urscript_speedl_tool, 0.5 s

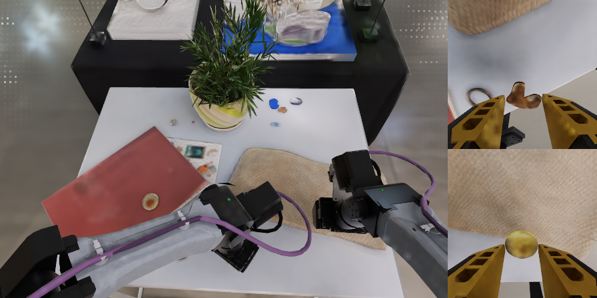R 224 656 202, 1 97 22, 100 1 -8, 45. L -11 656 138, 2 100 1, 80 0 -60, 53. Camera 728, -3 86 51, 100 4 0

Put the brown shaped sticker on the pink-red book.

speedl(in_tool([0.020, -0.095, 0.003, 0.03, 0.02, -0.13]), a=5) # right
rq_move(162) # right
speedl(in_tool([-0.011, -0.117, -0.012, -0.01, 0.01, -0.04]), a=5) # left
rq_move(128) # left
